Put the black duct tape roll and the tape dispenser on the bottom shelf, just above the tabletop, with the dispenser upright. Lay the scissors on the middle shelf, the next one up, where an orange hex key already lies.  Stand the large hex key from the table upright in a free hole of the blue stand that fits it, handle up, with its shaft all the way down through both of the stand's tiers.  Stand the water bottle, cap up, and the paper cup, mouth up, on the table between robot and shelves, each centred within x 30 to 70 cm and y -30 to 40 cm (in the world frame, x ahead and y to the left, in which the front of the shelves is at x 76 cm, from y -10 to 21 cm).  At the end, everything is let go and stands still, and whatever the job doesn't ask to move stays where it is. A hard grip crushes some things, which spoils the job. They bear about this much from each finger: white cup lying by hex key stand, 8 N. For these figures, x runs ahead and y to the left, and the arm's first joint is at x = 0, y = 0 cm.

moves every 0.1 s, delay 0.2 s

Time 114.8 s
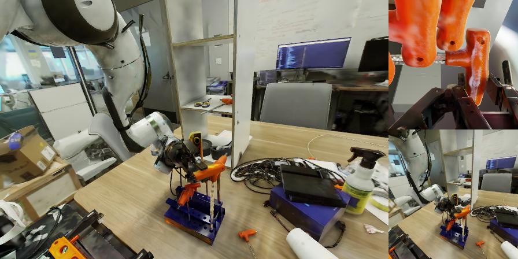C526 R506569328555489417502401515027e446477331

R500502501
R500503501
R500505501
R500507501
R500508501
R500510501
R500512501
R500513501
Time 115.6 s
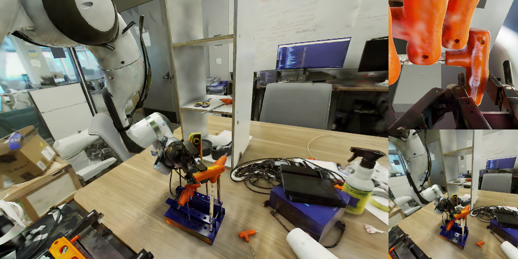C526 R506571327555489417502401515027e446477331

R500516501
R499518501
R499520501
R499523501
R499525501
R500500500
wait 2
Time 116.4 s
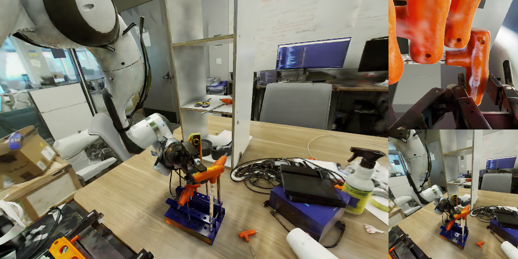C526 R506571327555488417502401515027e446477331

hold
R500500500
R500501501500500499490
R498501502
R497501503499500498490
R497501502
R497502501500500497490
R497502500501500498490
R498502498502500498490
R498502497503500498490
R497502495504500498490
